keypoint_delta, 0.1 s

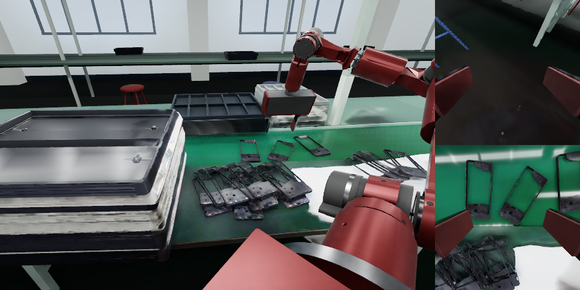R 233 329 703, -2 96 27, 100 0 8, 92. L -675 813 10, -55 66 52, 68 -1 73, 91. Base. Head -48 30. Camera 457, 0 50 87, 100 0 0

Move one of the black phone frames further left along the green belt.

R500500500 L500500500497500497503500504 B508499512 E501500
